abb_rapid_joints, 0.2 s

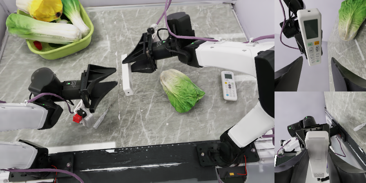R joints 27 93 52 8 -54 74, 265 6 189, 8 94 -32, -19 -30 -93, 35. L joints -26 78 13 69 66 75, 212 57 187, -1 -100 3, -18 -2 -98, 57. Camera -130 9 715, 48 -4 -87, -8 -100 0
T_ROB_R: MoveAbsJ [26.8,92.6,52.4,8.4,-53.9,74.3], vmax, fine, tool0;
T_ROB_R: g_MoveTo 35.2;
T_ROB_L: MoveAbsJ [-25.9,77.9,12.9,68.8,66.2,75.4], vmax, fine, tool0;
T_ROB_L: g_MoveTo 57.4;

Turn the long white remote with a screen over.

T_ROB_R: MoveAbsJ [29.9,94.8,65.7,-21.9,-34.2,81.3], vmax, fine, tool0;
T_ROB_R: g_MoveTo 20.1;
T_ROB_L: MoveAbsJ [-25.3,75.8,12.2,60.6,58.2,59.7], vmax, fine, tool0;
T_ROB_L: g_MoveTo 57.9;
